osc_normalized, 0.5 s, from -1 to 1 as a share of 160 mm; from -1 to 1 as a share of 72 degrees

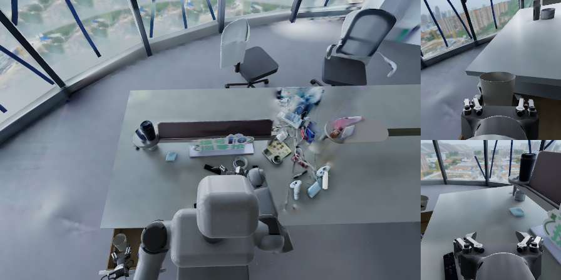R 372 -1 451, 21 84 -50, 97 -25 0, 89. L 8 564 269, 76 38 -53, 34 -93 -18, 66. Camera -82 6 1701, 49 -1 -87, -2 -100 0

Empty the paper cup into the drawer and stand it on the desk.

[0.000, 0.000, 0.000, 0.000, 0.000, 0.000, -0.99, 0.317, -0.045, 0.302, -0.048, -0.157, 0.047, -0.31]
